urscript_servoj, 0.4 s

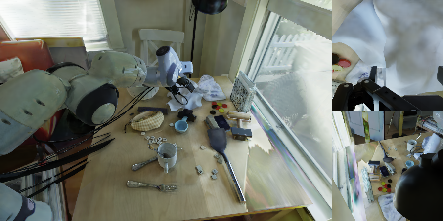R joints 13 70 11 -53 -30 152 30, 852 302 98, 52 9 -85, -15 99 1, 88. Camera 324 -356 706, 36 63 -69, 86 -51 -2
servoj([0.2319, 1.2240, 0.1978, -0.9278, -0.5304, 2.6559, 0.5237])
rq_move(0)

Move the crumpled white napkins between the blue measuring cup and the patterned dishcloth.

servoj([0.2045, 0.8882, 0.1804, -1.3590, -0.5654, 2.7376, 0.6005])
